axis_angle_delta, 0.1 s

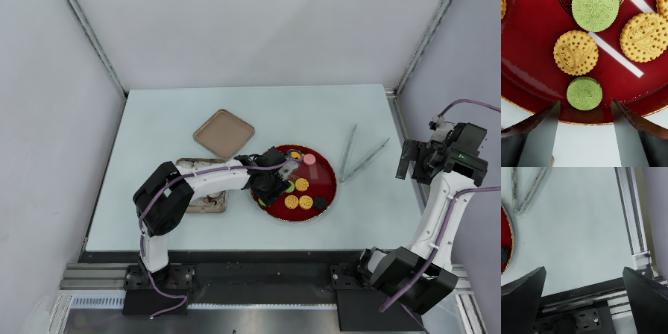R 225 -424 229, 55 -15 -82, -26 -97 0, 85. L 258 -22 49, 26 -31 -91, -78 -62 -1, 56. Camera -175 0 967, 51 3 -86, 1 -100 -3

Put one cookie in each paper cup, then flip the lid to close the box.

right position: 0.0 0.0 0.0
left position: 0.1 0.2 -1.0; rotation: -0.28 0.95 0.16 0.3; gripper: 5.5
